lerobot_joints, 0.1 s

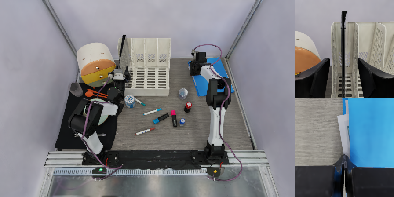R joints 1 138 109 -22 -2 -1, 590 -285 18, 64 6 -76, 6 -100 -3, 0. L joints -23 101 40 84 -19 8, 459 180 247, 93 -3 37, -4 -100 0, 52. Camera -160 8 963, 50 3 -87, 0 -100 -3
{"right_j1.pos": 1.0, "right_j2.pos": 137.6, "right_j3.pos": 109.3, "right_j4.pos": -21.7, "right_j5.pos": -2.3, "right_j6.pos": -0.8, "right_grip.pos": 0, "left_j1.pos": -22.7, "left_j2.pos": 101.1, "left_j3.pos": 40.4, "left_j4.pos": 84.4, "left_j5.pos": -18.9, "left_j6.pos": 8.3, "left_grip.pos": 59}

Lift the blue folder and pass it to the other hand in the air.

{"right_j1.pos": -5.0, "right_j2.pos": 141.3, "right_j3.pos": 114.7, "right_j4.pos": -26.9, "right_j5.pos": -4.5, "right_j6.pos": -5.8, "right_grip.pos": 0, "left_j1.pos": -25.5, "left_j2.pos": 91.1, "left_j3.pos": 34.5, "left_j4.pos": 69.6, "left_j5.pos": -23.9, "left_j6.pos": 5.2, "left_grip.pos": 62}
